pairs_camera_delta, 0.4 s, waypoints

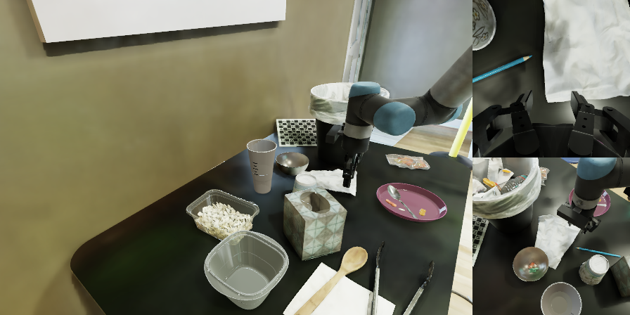R 364 67 873, 4 88 47, 52 -42 74, 50. Camera 553, -4 -88 -47

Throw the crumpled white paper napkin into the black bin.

position x=-9 y=+1 z=+5 rotation rx=-0.3 ry=-6.2 rz=-3.3 grip=+1
